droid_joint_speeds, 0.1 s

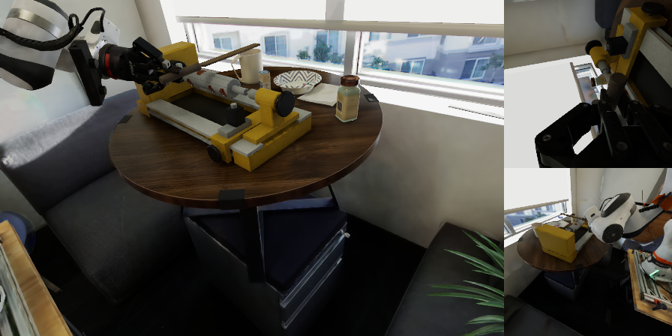R joints 21 4 3 -136 -87 103 58, 552 -12 170, 49 -84 -23, 2 27 -96, 20. Camera 218 -588 370, 54 59 -60, 67 -73 -11

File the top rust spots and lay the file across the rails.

[0.10, -0.34, 0.10, -0.39, 0.17, -0.09, 0.05, 1.00]
